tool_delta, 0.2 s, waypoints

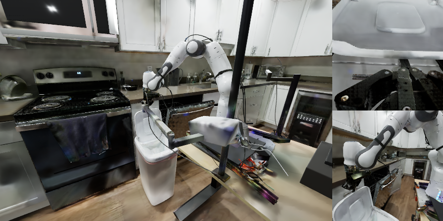R -176 410 1178, -8 99 12, -86 -1 -51, 0. Camera 323, 0 34 94, 100 0 0

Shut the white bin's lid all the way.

R513504530501500500500
